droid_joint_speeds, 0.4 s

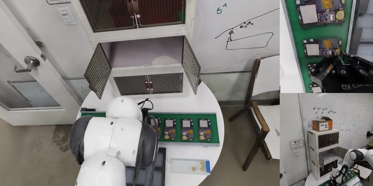R joints -7 60 11 -107 -35 162 -61, 550 78 63, -1 -1 -100, -100 -7 1, 20. Camera 166 -185 1166, 50 20 -84, 14 -98 -15

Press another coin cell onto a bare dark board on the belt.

[0.00, -0.07, -0.01, -0.08, -0.02, 0.03, 0.02, 0.65]
